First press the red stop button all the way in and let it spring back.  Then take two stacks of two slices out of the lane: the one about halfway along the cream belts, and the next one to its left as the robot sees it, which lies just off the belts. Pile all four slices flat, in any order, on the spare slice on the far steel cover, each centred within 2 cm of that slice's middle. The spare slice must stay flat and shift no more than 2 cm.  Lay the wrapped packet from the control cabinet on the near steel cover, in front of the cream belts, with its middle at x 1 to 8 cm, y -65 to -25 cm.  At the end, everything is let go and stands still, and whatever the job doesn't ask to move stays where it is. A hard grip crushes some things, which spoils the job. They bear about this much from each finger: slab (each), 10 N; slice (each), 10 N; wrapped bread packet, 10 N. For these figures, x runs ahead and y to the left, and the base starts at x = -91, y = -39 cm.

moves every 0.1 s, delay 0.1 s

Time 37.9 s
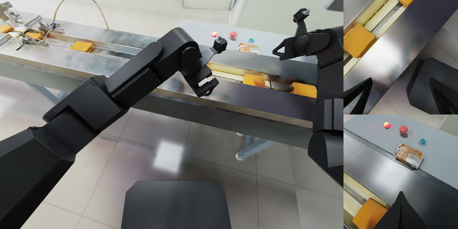C560 R603588372482570568596499527000e610579265 L526588331543588520543499410099e436573293

B519492507
B519492507
B519492507
B519492508
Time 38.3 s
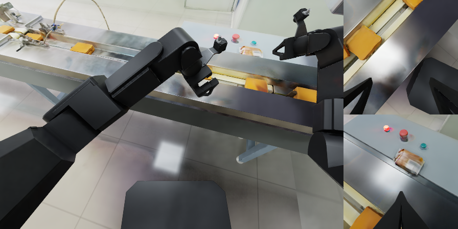C560 R600588374481570568596499528000e608579267 L523588332543588520544499410099e434573294

B519492508
B519492508
B519492507
B519492507
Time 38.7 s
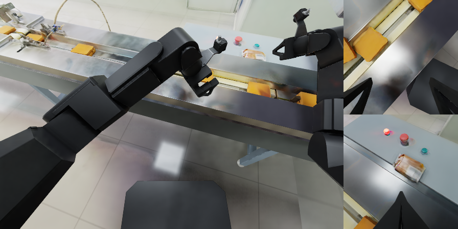C559 R600585382480570568596499529000e609576275 L524586339542588521545499411099e435570299

B519492507
B519492507
B519492508
B519492508
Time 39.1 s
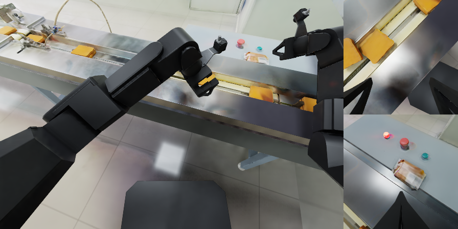C560 R600592375481570568596499527000e608583268 L524592333543588520543499410099e434577295

B519492507
B519492507
B519492507
B519492507
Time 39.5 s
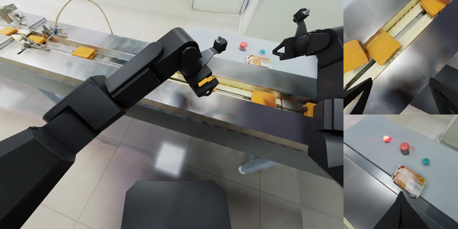C560 R604584373481570568596499528000e613575266 L528584331543588520544499410099e439569292

B519492508
B519492508
B519492508
B519492507
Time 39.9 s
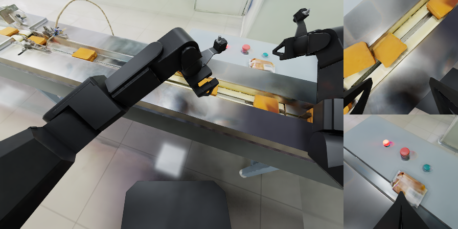C560 R602589374480570568596499529000e612580267 L527590331542588521545499411099e437574291

B519492507
B519492507
B519493507
B519493507
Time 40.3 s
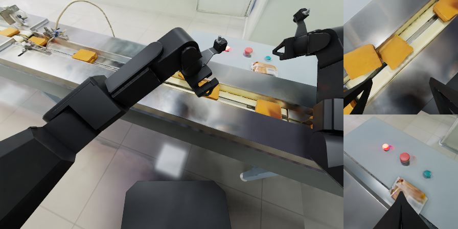C559 R601585376481570568596499528000e609576269 L524585334543588520544499410099e435570295

B519493507
B519493508
B519493508
B519493508
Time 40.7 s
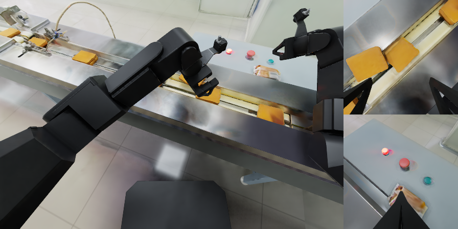C559 R602586378481570568596499528000e610578271 L526587335543588520544499410099e436571296

B519493507
B519493507
B519494507
B515495505
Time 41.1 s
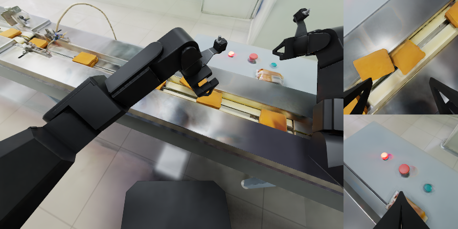C559 R602587375481570568596499528000e610578268 L526587333543588520544499410099e436572294

B510497503
B506499502
hold
hold
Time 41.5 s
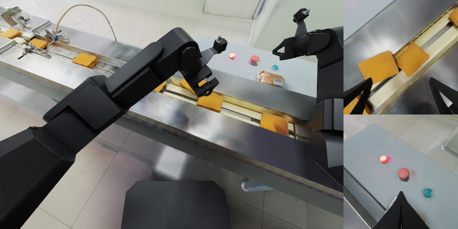C559 R602589375481570568596499527000e609580268 L525589334543588520543499410099e435574296

hold
hold
R498508512 L496503501499495501460
R496517525 L492507502498490503460
R496523528 L492508501498489503460e495492504
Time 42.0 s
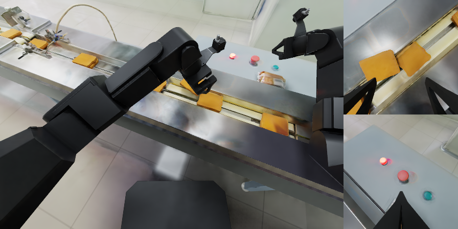C559 R602590378482569570596498527000e609579270 L524590335541589521548499412074e435574296

R491527527496500501500 L494509498497489503460e494489506
R491529526496500501500 L489509499498490506460
R493524521 L493502501500492503468
R495523513 L495506499499490503487e498490506
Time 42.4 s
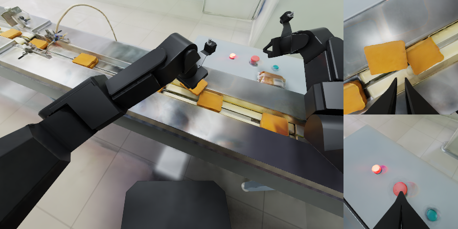C559 R601597389481569570596499527000e606574279 L519594336531592524563498423006e434572297

R496523509 L493510499497486504500e500488508
R496521505 L494511499499493504500
R495517502 L497512499
R496513501 L497515499e494491504
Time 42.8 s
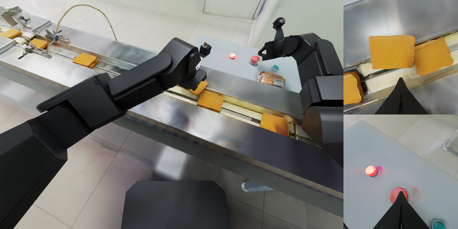C559 R600604393481570569597500526000e605571282 L518597337525594525573499432000e434569299

R496511501 L495515500e493487506
R495507501 L492509502501499504500
R495507501 L497500504
R495509500 Le498485508
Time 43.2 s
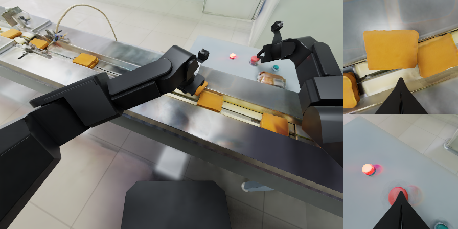C559 R601606393481570569597500526000e604571283 L517602336524594525574499433000e432566300

R495512500 Le497481510
R494515499 L496498503
R494516498 L497500500
R494513498 Le498489505
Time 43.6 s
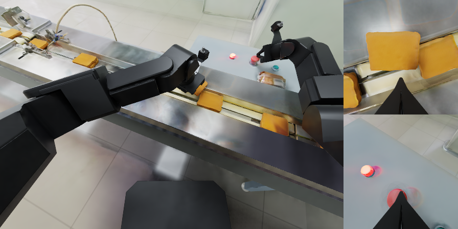C559 R601606394481569570597500526000e604570283 L517601337523594526574500433000e432562303

R494512497 L500501498e498489505
R494511497
R493511498 L502496500
R494511497 L502497500
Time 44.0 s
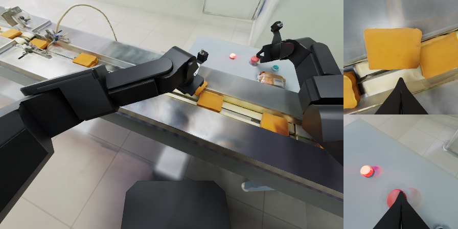C559 R601607394482569570597500526000e604570283 L516603336523594525574500433000e431561303

R494510497
R494509498
R494509498
R495507498
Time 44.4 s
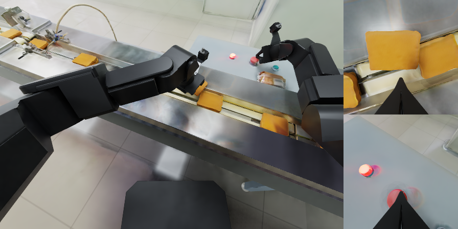C559 R601608394482570569597499526000e604570284 L516602337523594526574500433000e432560304

R495506498
R495506498
R495506498
R495506498
R495506498
R495506498
R495506498
R495506498
R495506498
R496492495 L500504500
R496482493 L501507500
R498474494 L500509500
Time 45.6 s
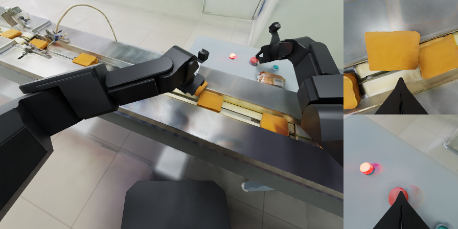C559 R600607393482572567596499526000e604571283 L517602337524594526574500433000e432559304

R501473496504500501500 L499510500e500493504
R504470500505500501500 L499510501e501490505
R506471503505501501500 L495506505
R508475504505502501500 L499503508
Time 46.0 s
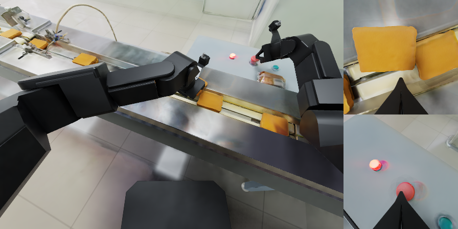C559 R598605390481574564596500528000e604573281 L518605335524594525573499432000e432558305

R508479504505501501500 L502506509
R507480505505501501500 L502506508
R508481504505501500500 L502503508e505490506
R508482504504501501500 L505500508e507488507
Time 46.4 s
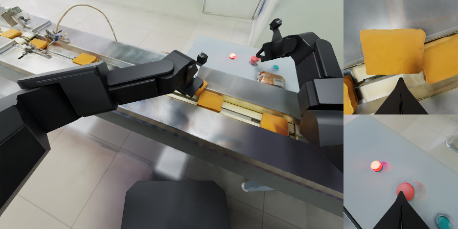C559 R598603390481574565596500528000e604573281 L517606337524594525574499433000e432557305

R506486503503501500500 L503498511
R507491501 L503501509
R506493501 L504502508
R505496500 L504500508
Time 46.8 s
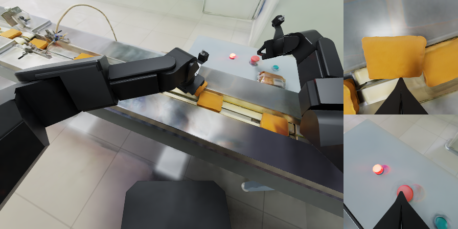C559 R598600390481572567596500528000e604573281 L518605340523594526574500433000e433554307

R503498500 L504499507
L503500504e503495503
L502501504
L500501504
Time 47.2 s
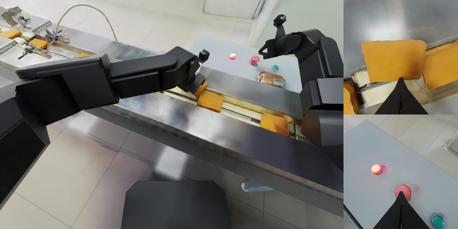C559 R599600390481571567596499528000e605573281 L518605340524594525574500433000e434553307

L501502503
L502501502
hold
hold
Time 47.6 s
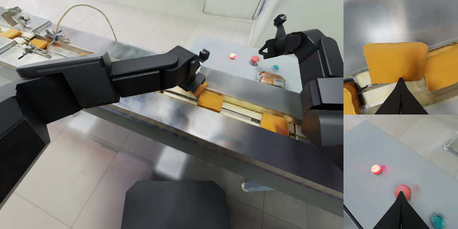C559 R599600390481571567596499528000e605573281 L519605341523594526574500433000e434553308

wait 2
L499496499
L499491498
L498490494502501498500
L496490490504502496500
L494494485505503495500
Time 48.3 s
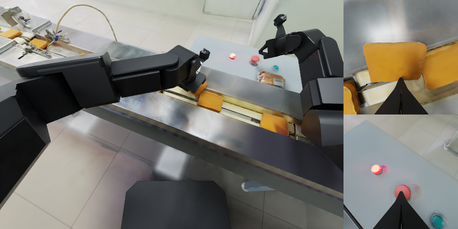C559 R599600391481571567596499528000e605573281 L519604340524594526575500433000e434553307

L491497485505502495500
L495507485501502497500
L499509489
L499506495
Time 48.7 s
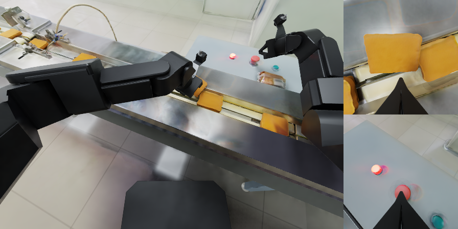C559 R599600391481571567596499528000e605573281 L517604337529591531574500432000e429555305

L498507497
L498508498
L497510498
L497511500
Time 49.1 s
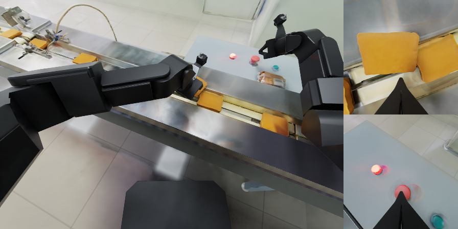C559 R599600391481571567596499528000e605573281 L517605336530590531573499431000e429556305

L496512500
L496511499
L497508498
L497505498
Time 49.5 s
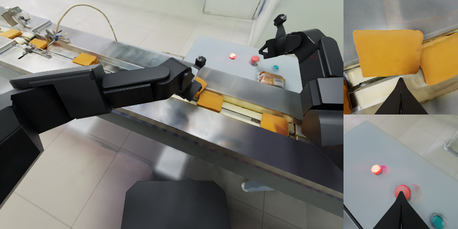C559 R599600391481571567596499528000e605573281 L517608337530590531573499432000e429557304

L497504499
L497504498
L497504498
L498504498
L499502499
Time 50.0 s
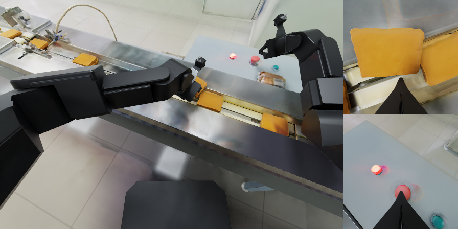C559 R599600391481571567596499528000e605573281 L517609337529591530573499432000e429557304

hold
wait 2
L500502502
L500504504
L501504506
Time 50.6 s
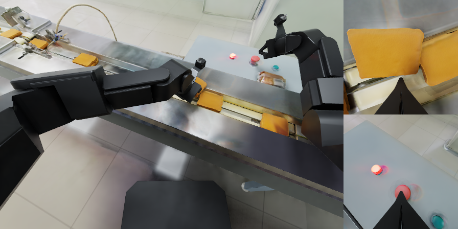C559 R599600391481571567596499528000e605573281 L517609337530591531573499431000e429557304

L503501507
L504498507
L505494508
L508492507
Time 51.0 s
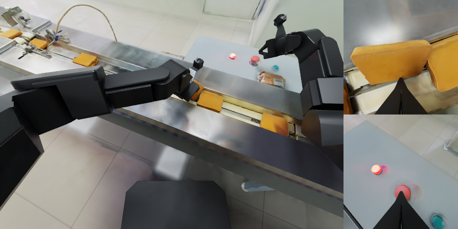C559 R599600391481571567596499528000e605573281 L516611339528591531573500432000e430558304

L508491507
L507490508
L507488510
L506489508
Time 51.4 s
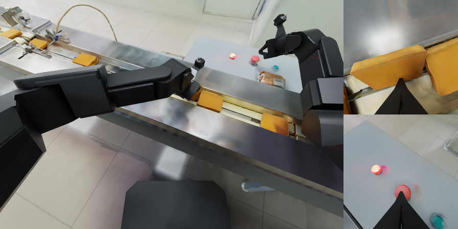C559 R599600391481571567596499528000e605573281 L517611340528591530573500432000e431557304

L506489507
L505490505
L505490505
L505490505
L505490505
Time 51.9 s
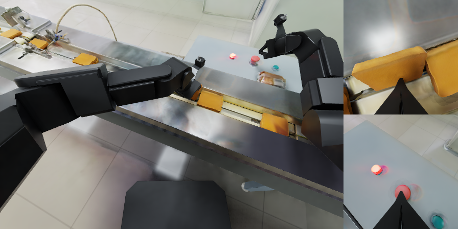C559 R599600391481571567596499528000e605573281 L517611341528591530573500432000e431557305

L504492504
L502496501
hold
hold
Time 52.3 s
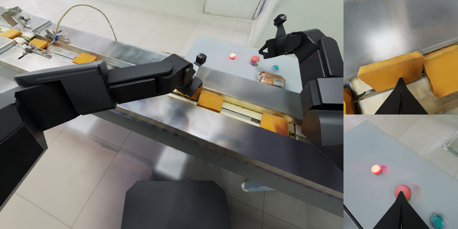C559 R599600391481571567596499528000e605573281 L518609342529591531573500432000e432556305

hold
L499494496500500500540
L497488493501500500540
L499487495507498496540
L502489497512495493540
L499496496512494494540
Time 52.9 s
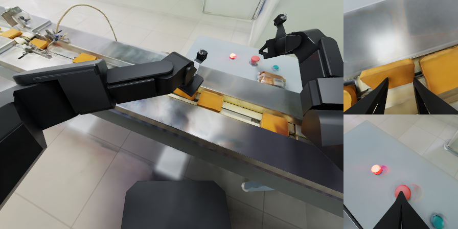C559 R599600391481571567596499528000e605573281 L518604343530587538576502435050e431556305

L500502491511495494540
L501501491512494494526
L500501492512494494512
L502503490511495494500
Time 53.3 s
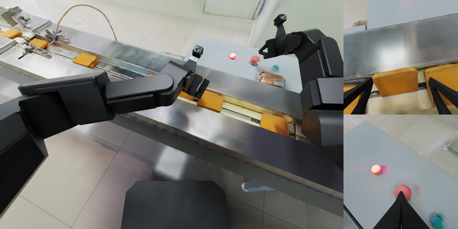C559 R599600391481571567596499528000e605573281 L518601346531574559585507447098e431561302

L503503490511495494500
L503505489505499497500
L505506487
L505502490e500507496
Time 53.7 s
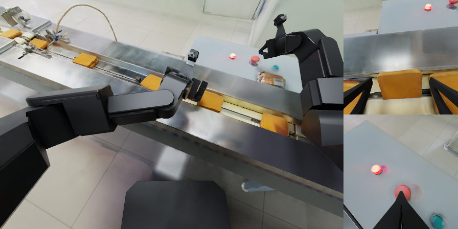C559 R599600391481571567596499528000e605573281 L516601347530564571589508455099e431567299

L505502491e500507496
L504503491
L504500493
L503500494
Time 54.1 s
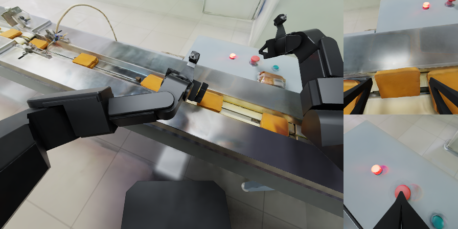C559 R599600391481571567596499528000e605573281 L517601345531565570588508454099e431568299

L502501496
L501501497
hold
hold
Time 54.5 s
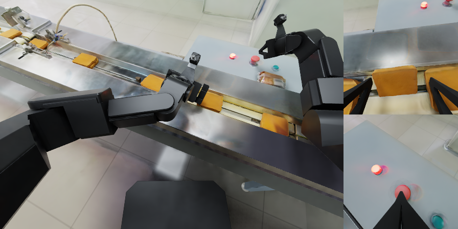C559 R599600391481571567596499528000e605573281 L517602344532565569588508453099e431568298

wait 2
L498503500498498499500
L495506500496496498500
L494507501496496498500
L493507502496496499500
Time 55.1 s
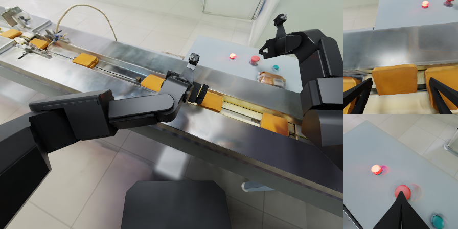C559 R599600391481571567596499528000e605573281 L517603344531566569589505455099e431569297

L492507503495495499500
L492508503495495499500
L493507504497496499500
L494506504498497500500
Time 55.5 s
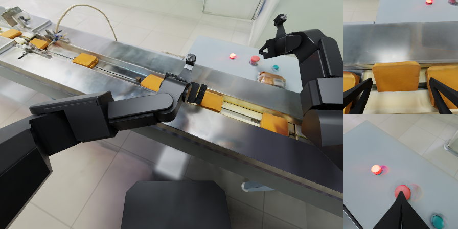C559 R599600391481571567596499528000e605573281 L516604343530568567591501458099e430571296

L494505504
L495504505
L495504505
L495504505
L495504505
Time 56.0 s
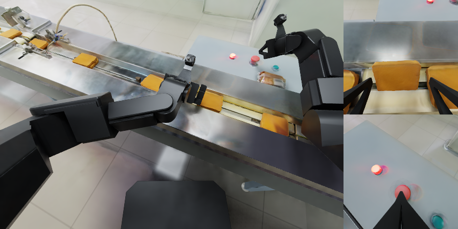C559 R599600391481571567596499528000e605573281 L515605343530569566591500459099e430571296

L496503504
L498502502
L498501501
hold
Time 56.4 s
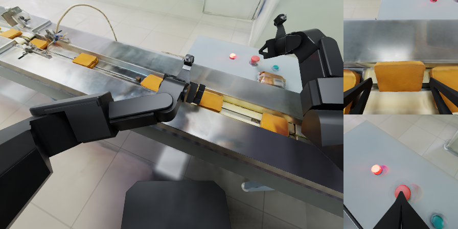C559 R599600391481571567596499528000e605573281 L514606344528569566592501460099e430571296

hold
L500502503
L500504505
L501505505
L502506503
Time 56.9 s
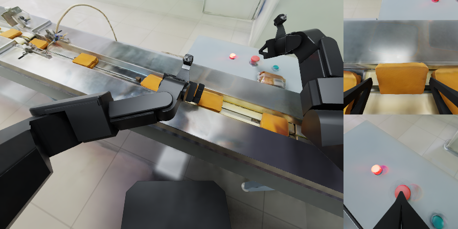C559 R599600391481571567596499528000e605573281 L514606345528569567592501461099e430571296

L503506503
L502506503
L502503502
L502501500
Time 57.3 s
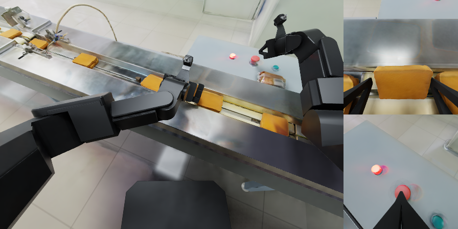C559 R599600391481571567596499528000e605573281 L514608347528569567592501461099e431572296

L503500499
L503500499
L502500499
L502499499
hold
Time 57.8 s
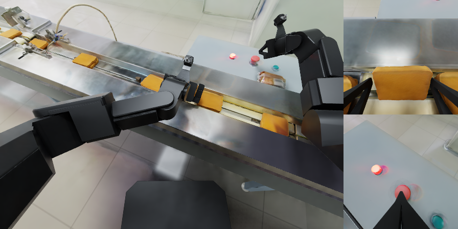C559 R599600391481571567596499528000e605573281 L515609347528569566592501461099e431572296

hold
L500499499500500500488
L500500499500500500488
L501499500500501500493
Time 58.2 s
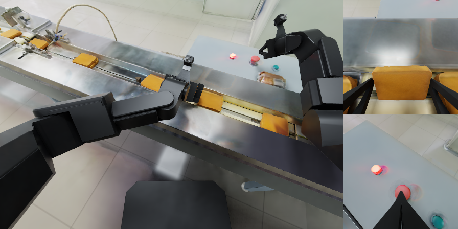C559 R599600391481571567596499528000e605573281 L515609347528569566592501461090e431572296

hold
hold
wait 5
L499500500500500500495
L499500500500500500495
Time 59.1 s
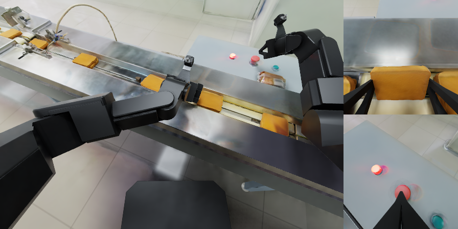C559 R599600391481571567596499528000e605573281 L515609347528569566592501460085e431572296

L499499500500500500495
L500499500500500500495
L500500500500500500495
L500500500500500500495
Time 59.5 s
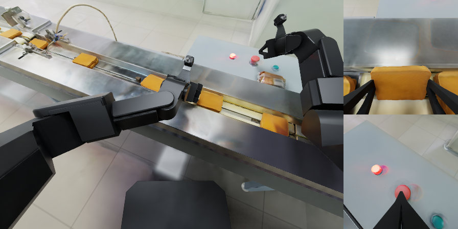C559 R599600391481571567596499528000e605573281 L515609347529570566592501460083e431572296

L500500500500500500508
hold
L500492501
L501485501
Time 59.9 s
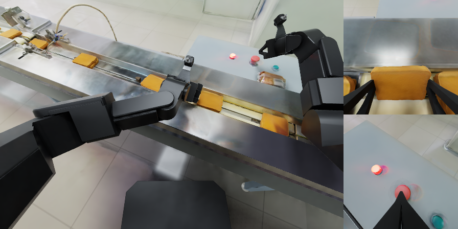C559 R599600391481571567596499528000e605573281 L515609347528570566592500460083e431572296

L503482502496501501500
L507481503493503503500
L508482507491504505500
L511486507488505507500
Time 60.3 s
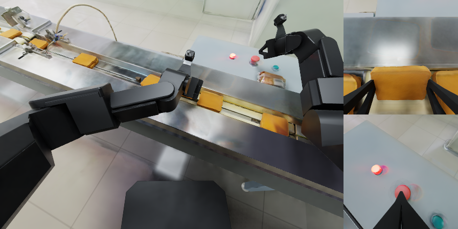C559 R599600391481571567596499528000e605573281 L515605346526578557591500458083e432567300

L508489510488504508500
L505490512488503508500
L504493511487503508500
L505493512487503509500
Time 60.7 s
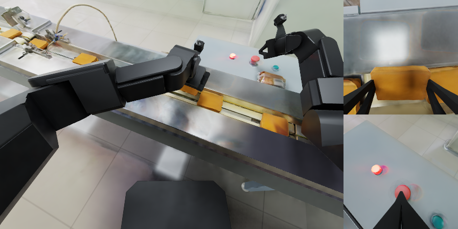C559 R599600391481571567596499528000e605573281 L519601347522590537587499451083e437556307

L505495513488503509500
L506496514488503509500
L504500513487503511500e528467514
L504502515488503511500e532464513
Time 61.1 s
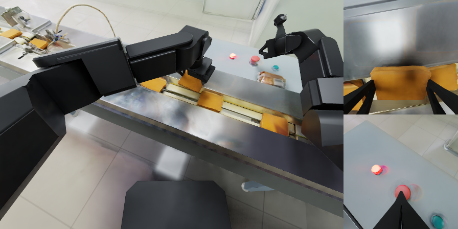C559 R599600391481571567596499528000e605573281 L522600348514598514583497444083e445548311

L501503517493502511500
L499507513494500508500
L498508507495500506500
L497508506499499504500e512483503
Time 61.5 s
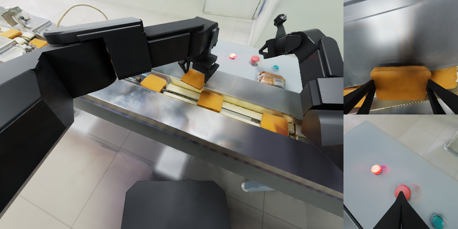C559 R599600391481571567596499528000e605573281 L524601352503600501580498440083e455539315

L498507505e508481503
L494505508503500504500
L497506504
L499506501
